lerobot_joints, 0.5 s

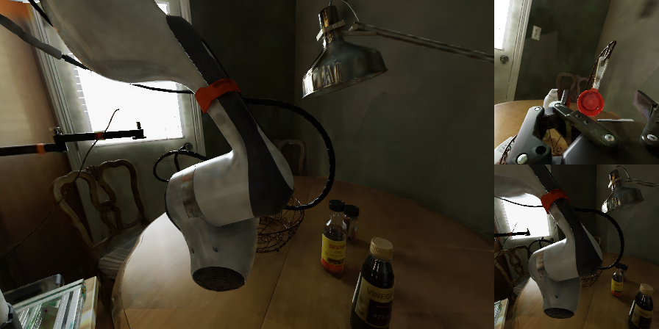R joints 3 10 -22 -149 116 84 4, 538 73 292, 66 73 18, 68 -68 27, 90. Camera 240 -380 450, 51 81 -28, 84 -54 -4
{"j1.pos": 3.0, "j2.pos": 10.5, "j3.pos": -22.3, "j4.pos": -149.2, "j5.pos": 116.0, "j6.pos": 84.4, "j7.pos": 4.4, "grip.pos": 99}

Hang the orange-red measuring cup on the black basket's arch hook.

{"done": true}
